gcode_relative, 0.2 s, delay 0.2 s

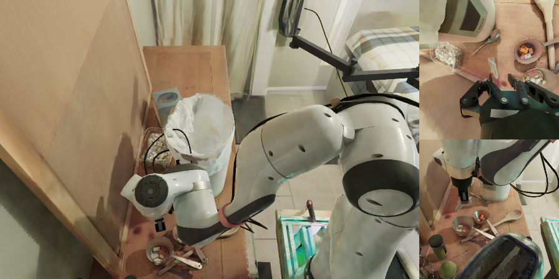R 516 -153 102, 13 -38 -92, -27 87 -40, 49. Camera 337 303 941, 2 -67 -74, -100 -3 0

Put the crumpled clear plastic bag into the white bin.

G91 G1 X1.4 Y-5.2 Z-11.8 A0.0 B0.0 C0.1 S48.2
